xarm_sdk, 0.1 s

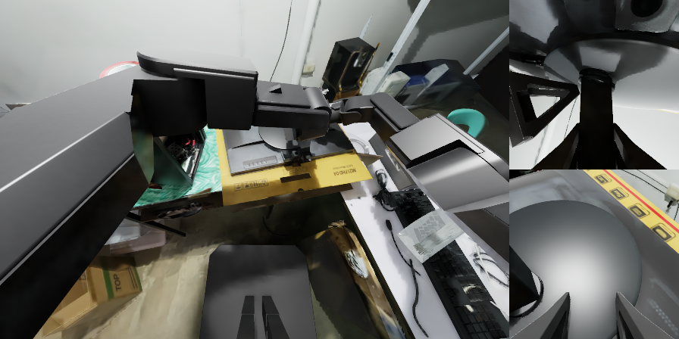R 683 -159 177, 30 75 -58, 93 -35 3, 41. L 615 -113 223, 71 -5 -70, -13 97 -21, 28. Base. Camera 218 27 627, 49 0 -87, 1 -100 1
right.set_servo_cartesian([683.3, -158.8, 176.9, 177.5, -54.3, 71.3])
right.set_gripper_position(353)
left.set_servo_cartesian([615.2, -113.0, 222.6, -163.7, 43.0, -161.1])
left.set_gripper_position(241)
base.move(0.0, 0.0, 0.0)

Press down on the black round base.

right.set_servo_cartesian([668.9, -160.4, 171.7, 179.1, -54.1, 70.4])
right.set_gripper_position(360)
left.set_servo_cartesian([616.8, -95.2, 216.0, -165.0, 42.1, -160.5])
left.set_gripper_position(0)
